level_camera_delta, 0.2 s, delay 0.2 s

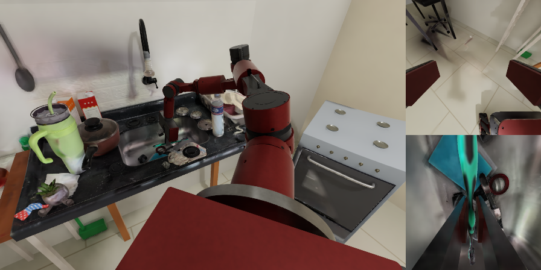R -175 633 776, -12 99 1, -45 -7 89, 9. L -557 736 -292, -70 65 28, 36 -2 93, 92. Base. Head -69 37. Camera 606, 1 60 80, 100 -1 0

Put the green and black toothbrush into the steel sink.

R501541559516501488491 L500500500 B500500500
